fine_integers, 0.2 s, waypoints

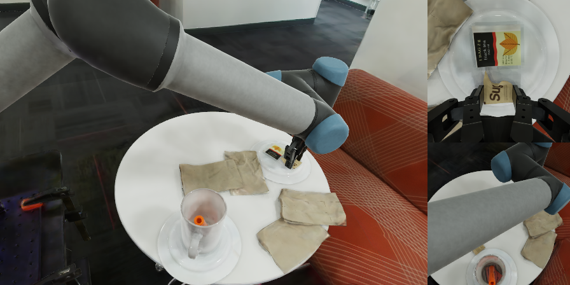R 815 -13 36, -1 0 -100, 94 34 0, 39. Camera 329 -390 577, 36 65 -67, 90 -42 8
81529,-1296,3592,-18040,-25654,23,3883

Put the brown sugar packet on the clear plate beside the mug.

81526,-1290,3562,-17956,-25774,8,5357
